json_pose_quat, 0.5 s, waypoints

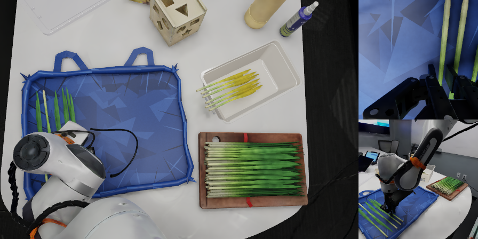R 453 404 20, -1 0 -100, -21 98 0, 20. Camera 435 198 853, 17 -15 -97, -1 -99 15
{"arm": {"position": [0.453, 0.404, 0.020], "rotation": [0.005, 0.106, -0.994, 0.001], "gripper": 0.020}}

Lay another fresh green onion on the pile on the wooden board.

{"arm": {"position": [0.456, 0.404, 0.018], "rotation": [0.003, 0.104, -0.995, 0.003], "gripper": 0.019}}
